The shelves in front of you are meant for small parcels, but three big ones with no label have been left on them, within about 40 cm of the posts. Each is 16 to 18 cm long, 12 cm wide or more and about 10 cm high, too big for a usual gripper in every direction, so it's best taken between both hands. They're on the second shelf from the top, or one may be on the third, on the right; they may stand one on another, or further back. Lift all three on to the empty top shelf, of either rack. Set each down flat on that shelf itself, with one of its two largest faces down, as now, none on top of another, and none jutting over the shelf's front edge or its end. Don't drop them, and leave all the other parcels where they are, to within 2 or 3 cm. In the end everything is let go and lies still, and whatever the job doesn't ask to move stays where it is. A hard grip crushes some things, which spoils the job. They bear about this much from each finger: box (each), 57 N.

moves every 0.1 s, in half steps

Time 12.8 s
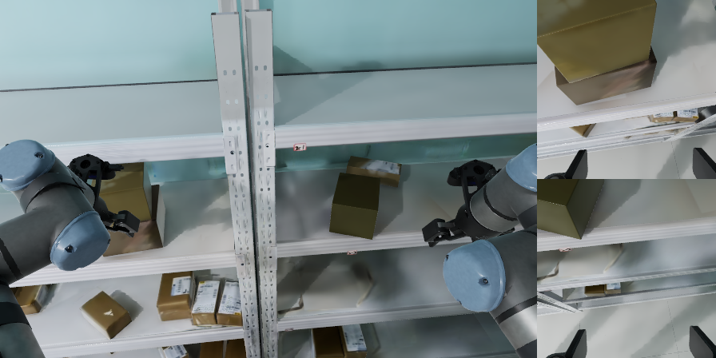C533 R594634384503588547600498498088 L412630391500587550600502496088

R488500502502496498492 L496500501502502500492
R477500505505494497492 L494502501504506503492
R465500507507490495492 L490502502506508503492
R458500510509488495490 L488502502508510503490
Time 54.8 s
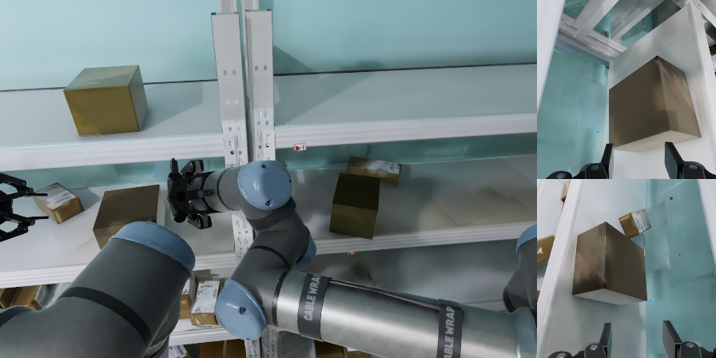C533 R448614403437550559488418557048 L373618401547553570509576436047

R487542528496500497500 L500542516
R485540530496502499500 L500540516
R485540530494502499500 L500540516
R485540530 L500540516
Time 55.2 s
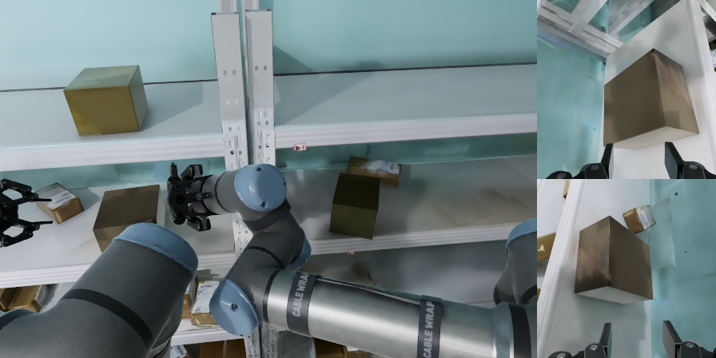C533 R447619407438552559487419558048 L373623403546554571509576436047

R485538530 L500540516500498500500
R485538532496500497500 L500540516
R485538530496500497500 L500540516
R485538530 L501540516498498502500
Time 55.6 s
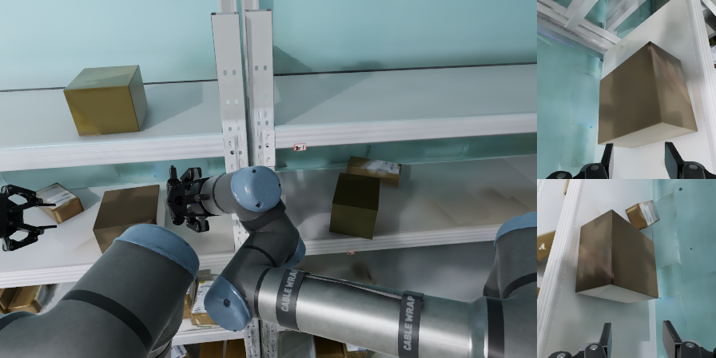C533 R445624411438553558487421559048 L373628405545554571510576436047

R485538530496500497500 L501540516
R483540530494500499500 L501540516
R483540530 L501540516
R483540530494502499500 L501542516500498502500
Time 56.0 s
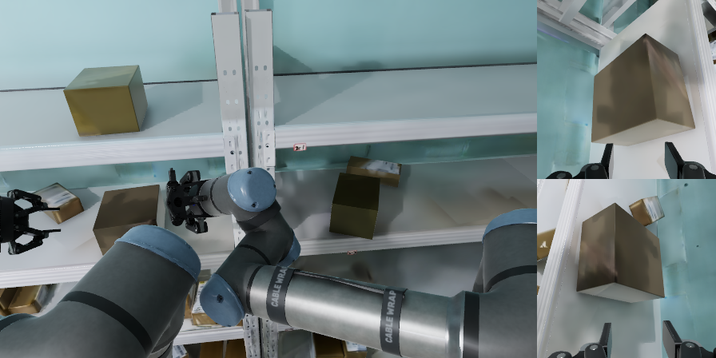C533 R443629414439555557487422561048 L372633407545555571509576436047

R483540530 L501542516
R483540530 L501542516
R483538530496502497500 L501540516500498502500
R483540530 L502540514498496502500
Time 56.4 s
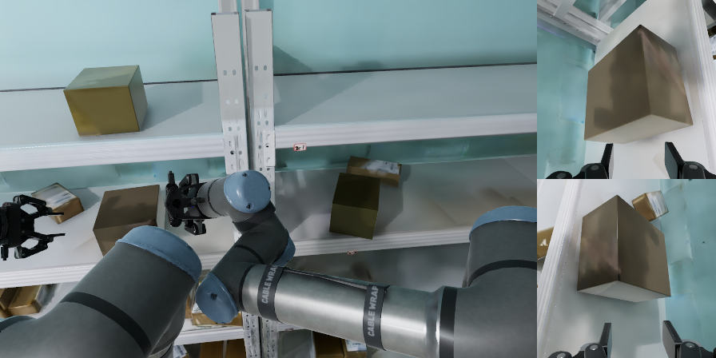C533 R441633418439556557487423562048 L372638409543555571509576436047

R484540528494500497500 L502540514
R484540528 L502540514
R484540528494500499500 L502542512498496502500
R484542528 L502542512
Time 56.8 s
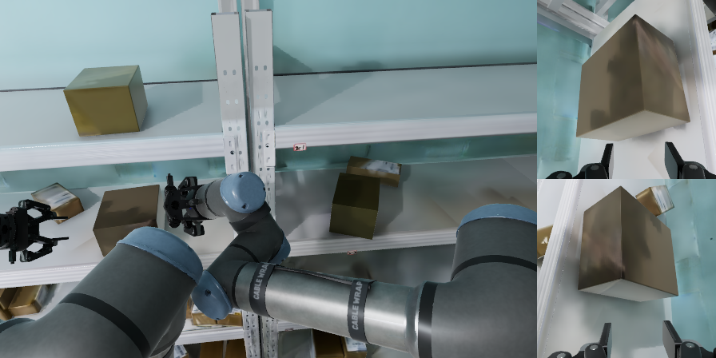C533 R440638421440557556486424564048 L372643411542556571510575435047

R484542528494500499500 L502542512497496504500
R484542526 L504542513
R484542526494502497500 L504542511497494504500
R482542524494502497500 L504542511497494504500
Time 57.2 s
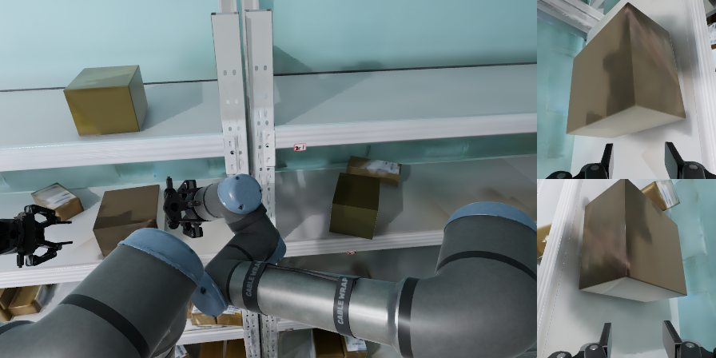C533 R438643424440559555486425565048 L372648412540557572510575435047

R482544522494502497500 L505542509495492505500
R482544522494502497500 L507542509495492505500
R481546517492502497500 L507542507495492507500
R481546515492502497500 L509542505495490507500
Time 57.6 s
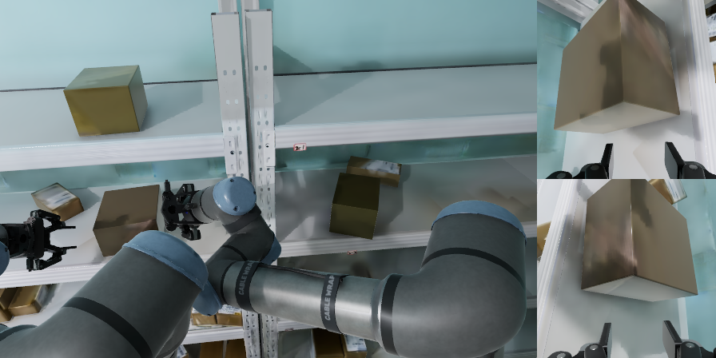C533 R436648426441561554486427567048 L373653413536560572510574433047

R480546513492502497500 L510540504495490507500
R481546507492500497500 L512538498493486509500
R482546501492500497500 L515536494492484511500
R486536500494500499500 L513528494495488509500
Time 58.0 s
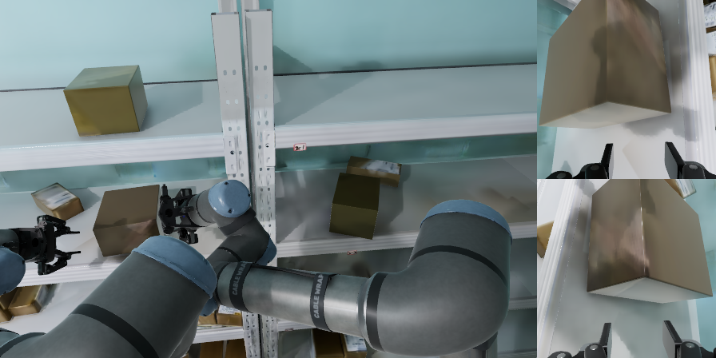C533 R434653427442563552485429569048 L374657413530563572511572432047

R487532492494502499500 L514522490492486511500
R488528484494502499500 L514518486492486511500
R489524482 L514514486492486511500
R489524478494500497500 L515510484492486511500
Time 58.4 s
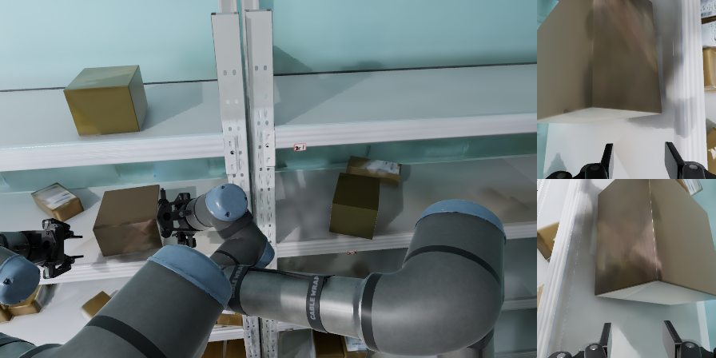C533 R433655426443564551485430570048 L375660412524566571512571431047

R490522476 L515508484492486511500
R492520476 L515506484492486511500
R492518476494500497500 L515506484492486511500
R493516477 L515506484495486509500
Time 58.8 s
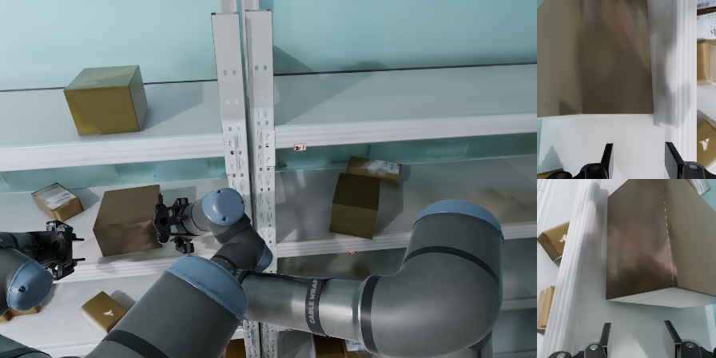C533 R431658424443566550484432572048 L376661410515569570513569429047

R493512479 L512506486495488509500
R495510481 L512504486495490507500
R495510483 L512504488495490507500
R497510483496502499500 L510504489495492507500
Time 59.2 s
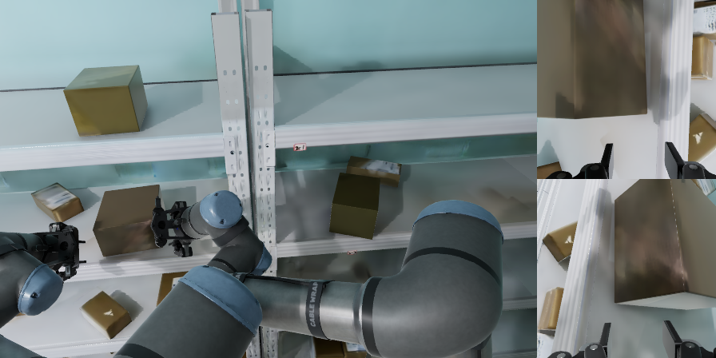C533 R431659421444566549484433572048 L378661408510571569514568428047

R496508487 L509504491497494506500
R496506487 L507502493497494506500
R498506490 L507502493497494504500
R498506490 L507502493497494504500
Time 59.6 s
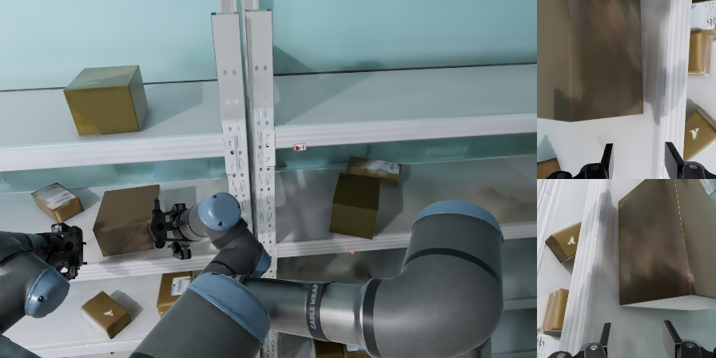C533 R430660420444567549485434573048 L378661407506573569514567427047

R498506490 L507502493497496504500
R498506490 L507502493
R498504490 L507502495497496504500
R497504491 L507502495
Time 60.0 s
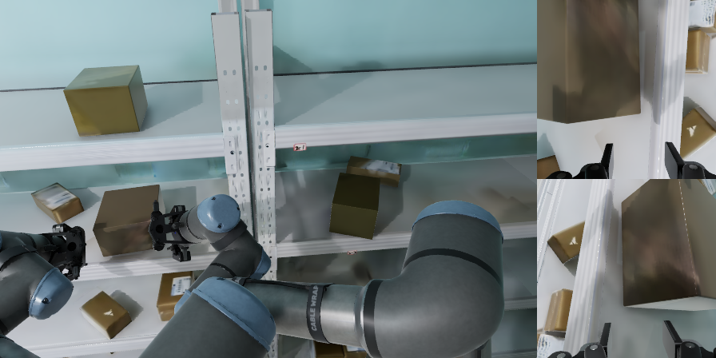C533 R430661419444567549485434574048 L379661406504573568514567427047

R497504491498500500500 L507504495497496504500
R497504491 L507504495
R497504491 L507504495497496504500
R497506491 L507502495497496504500
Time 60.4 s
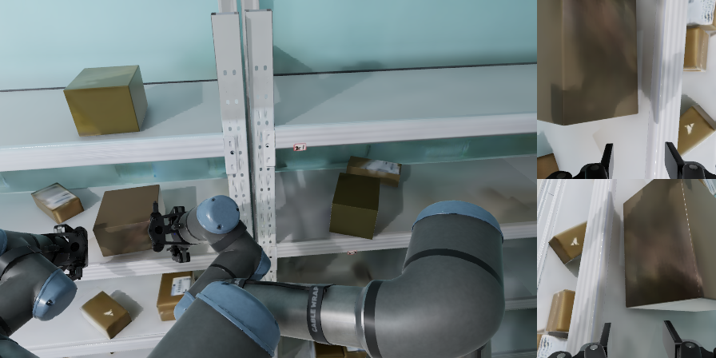C533 R430661418445567549485434574048 L379662406501574567515566427047

R498506490 L507502495497494504500
R498506490498500498500 L507502495497494504500
R497504491 L505502495
R497502493 L505502497
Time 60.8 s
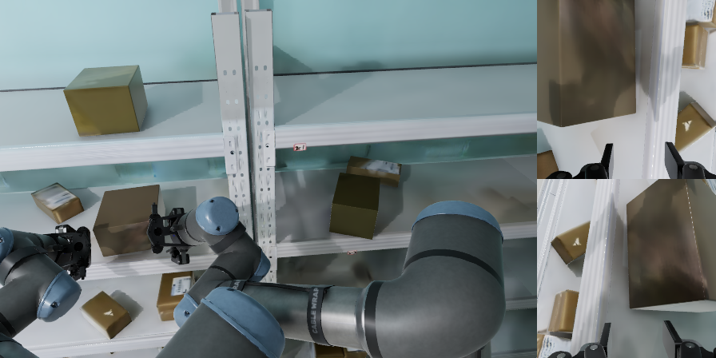C533 R430662417445568548484435574048 L380662405499575566515566426047

R499502496 L505502497
L504502499
hold
hold
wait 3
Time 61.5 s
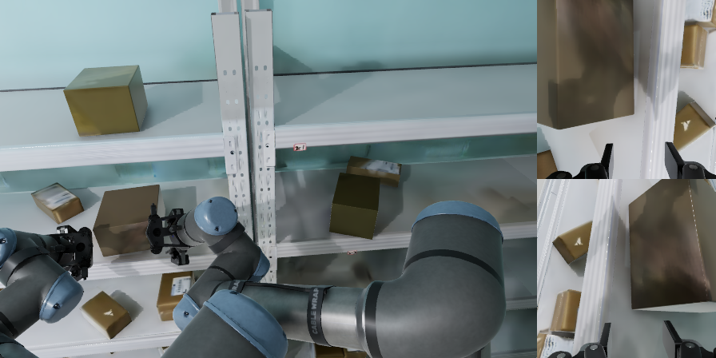C533 R430662417445568548484435574048 L380662405498575566516566426047

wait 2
R496500512 L496500512
R492500523 L496500524
R489502533 L494500536
R488506541 L491500543
R487506545 L493500547
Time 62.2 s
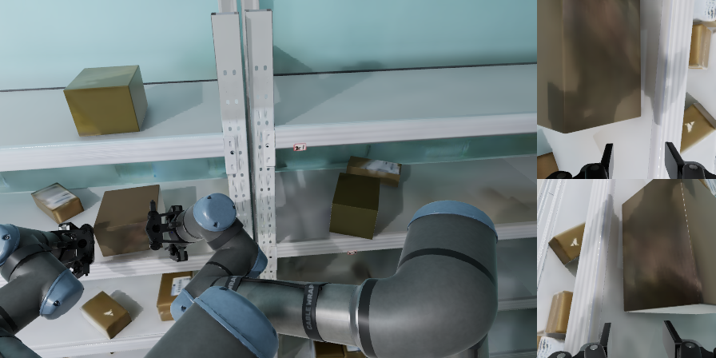C533 R428661420445568548484435574048 L380662408498575566516566426047

R487506547 L493500547
R489506547 L492500549500502500500
R489506547 L492500549
R488506549 L492500549
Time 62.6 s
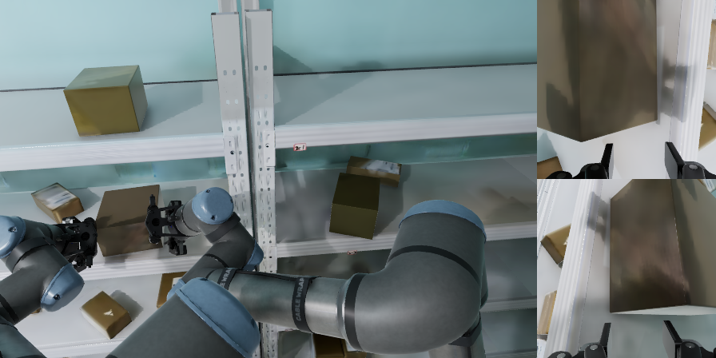C533 R427661425445568548484435574048 L379663414499575566515566426047

R486506548 L492500549
R486506548 L492500549
R486506548 L492498549
R489504547 L493498547
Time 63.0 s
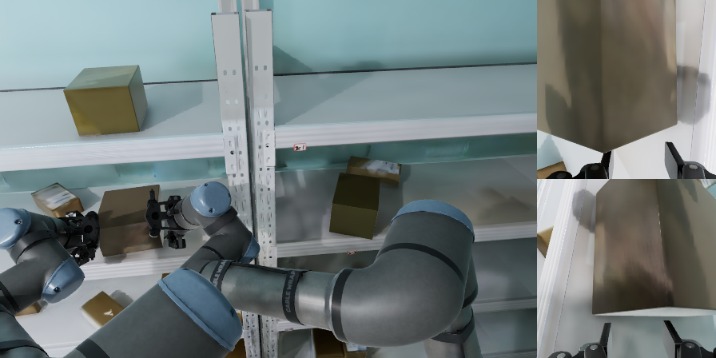C533 R425661431445568548484435574048 L378663420499575566515566426047

R489504545 L493498543
R490504541 L496498540
R490506537 L496498536
R491506533 L497498534
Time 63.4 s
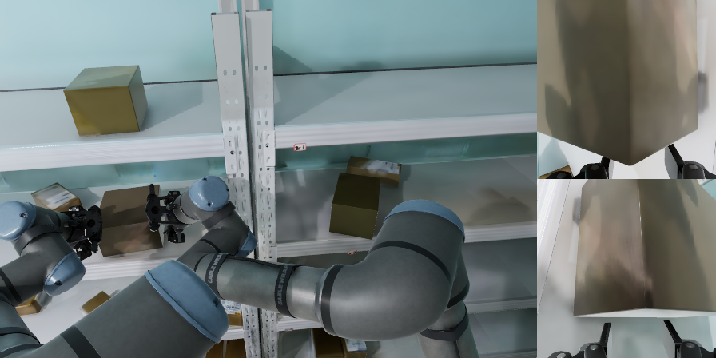C533 R423661436445568548484435574048 L378663425499575566515566426047

R494506525 L498500526
R491506519 L501500520
R488506514 L505500517
R486506510 L508498513
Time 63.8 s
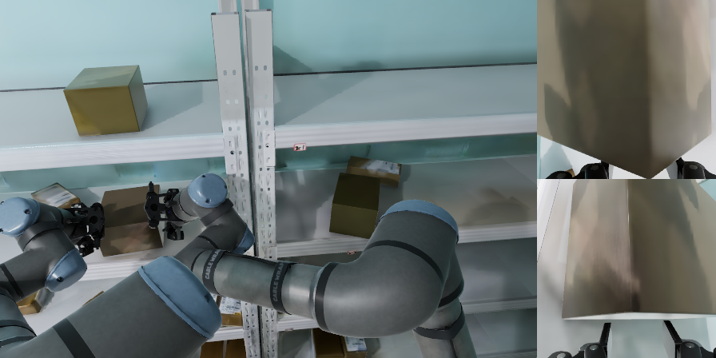C533 R422661438445568548484435574048 L378663427499575566515566426047

R487506506 L511498510
R490506502 L509498507
R490506500 L509498505
R492506499 L508498503
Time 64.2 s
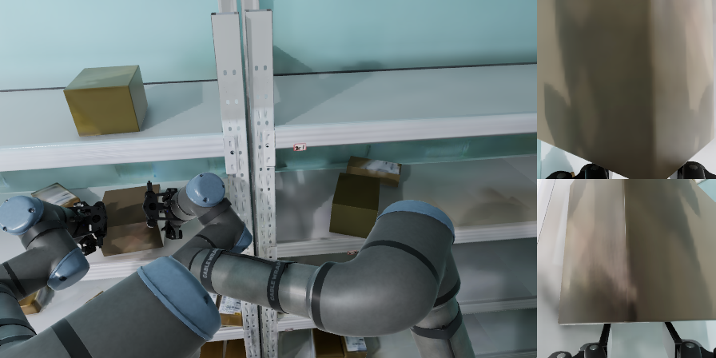C533 R421661439445568548484435574048 L379663429499575566515566426047

R492506499 L508498503
R492504499 L506498503
R494502497 L506496501
R494496497 L504490501
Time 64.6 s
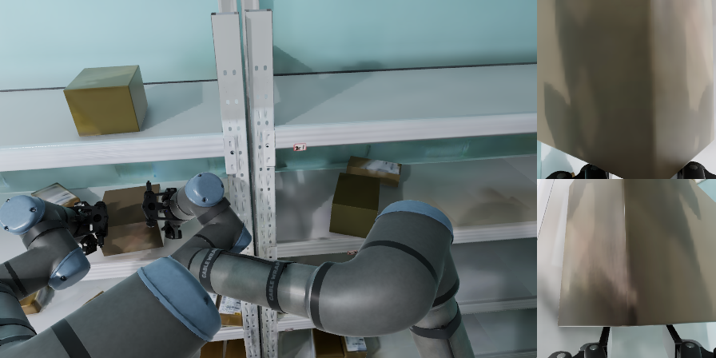C533 R421661439445568548484435574048 L379663429499575566515565426047

R494490497 L504484501
R494480497 L504474501
R494470497 L504466503
R495472495 L504472503
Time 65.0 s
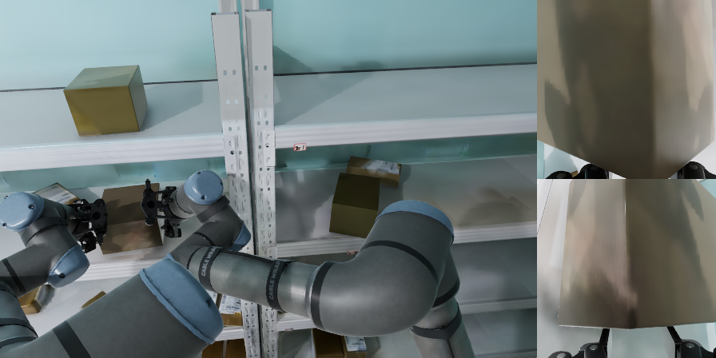C533 R421660439446569548484435574048 L379660429498575566515565426047

R495478495 L504478503
R495486495 L504486501
R495492495 L504492501
R495496495 L504494501
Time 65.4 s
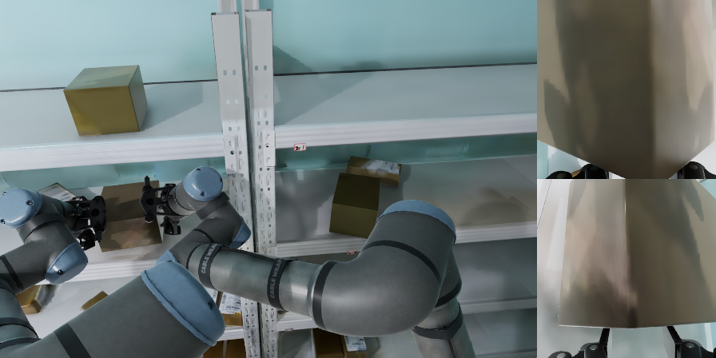C533 R421658439446569548484435574048 L379658429498575566515565426047

R495498495 L504496501
R495498495 L504496503
R495498495 L504496503
R495498495 L504498503
R495498495 L504498503
R495498495 L504498503
R495498495 L504498503
R495498495 L504498503
R495498495 L504498503
R495498495 L504498501
R502494488 L513494494
R509492483 L520492487500498498500
R516490476500496502500 L530488478
R521490471 L535488473
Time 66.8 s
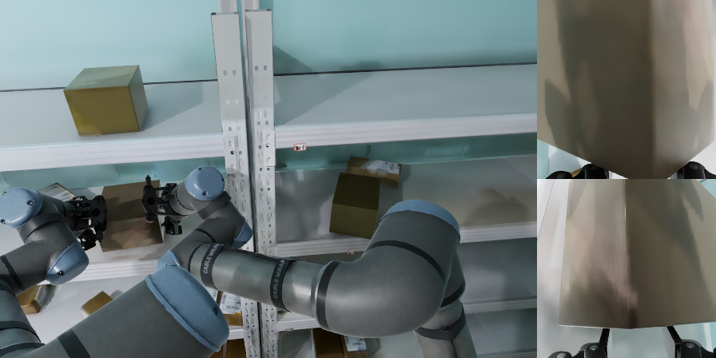C533 R422657438446569548484435574048 L380658428498575566516566426047

R525488469 L537488469500496498500
R525486467500494502500 L539488468
R527486468500494500500 L539488468
R527486468500494500500 L539488468500496500500
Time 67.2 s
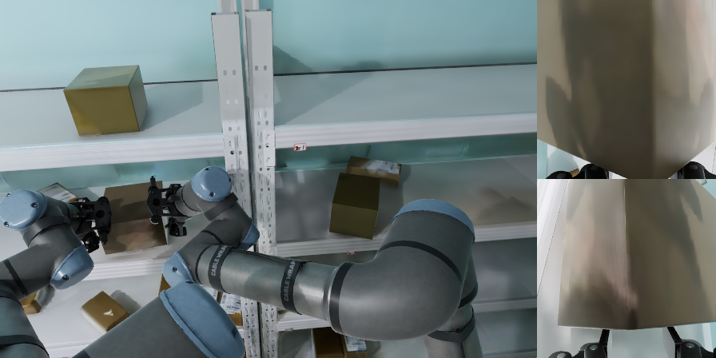C533 R426656435445568548483435574048 L385656423497575566517565426047

R527486468500494500500 L539488468
R527486468500494500500 L539486468500496500500
R527486468498494502500 L541486468
R527486468500494502500 L541486468500496498500
